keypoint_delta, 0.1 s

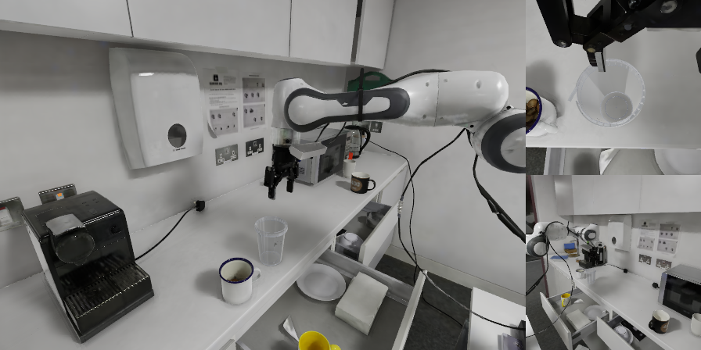R 58 335 699, -4 100 -8, 65 8 75, 88. Camera 547, 0 35 94, 100 0 0

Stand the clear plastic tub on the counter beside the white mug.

R499499500503500504497498497
